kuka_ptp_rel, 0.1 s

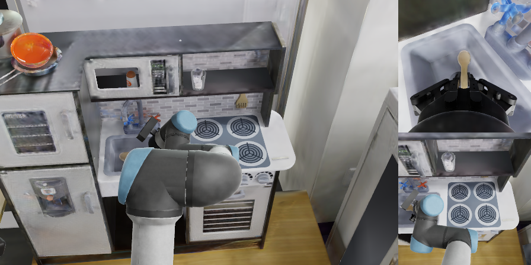R joints -187 -45 86 -144 -58 -67, 768 166 217, 25 50 -83, 89 -45 0, 17. Camera -264 58 1354, 71 -6 -70, -7 -100 1

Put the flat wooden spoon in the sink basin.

PTP_REL {A1 0.01, A2 0.05, A3 0.01, A4 -0.09, A5 0.00, A6 0.03}
GRIP(42.2)
